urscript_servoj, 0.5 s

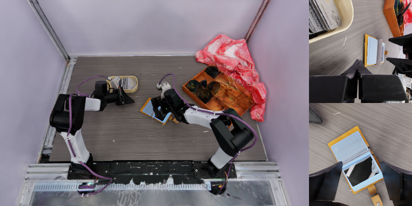R joints 37 94 47 9 2 9, 334 -53 60, 64 45 -62, 50 -86 -10, 88. L joints -9 112 50 23 47 -27, 381 112 37, 42 -80 -42, -30 -57 77, 0. Camera -158 -29 966, 49 1 -87, -1 -100 -2
servoj([0.6452, 1.6420, 0.8145, 0.1596, 0.0311, 0.1516]) # right
rq_move(4) # right
servoj([-0.1488, 1.9548, 0.8681, 0.4094, 0.8142, -0.4767]) # left
rq_move(255) # left

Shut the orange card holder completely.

servoj([0.7603, 1.8896, 1.3173, -0.4097, 0.3895, 0.6292]) # right
rq_move(2) # right
